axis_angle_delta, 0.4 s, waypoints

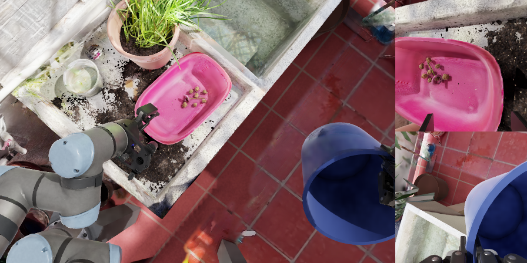R 482 -294 433, 47 0 -89, -89 -1 -47, 11. L 412 181 144, 44 -17 -88, -84 27 -48, 88. Camera 319 1 960, 15 6 -99, 36 -93 0

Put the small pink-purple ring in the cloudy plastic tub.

right gripper: 0.0
left position: 3.9 -0.6 0.3; rotation: -0.31 0.42 0.85 29.2
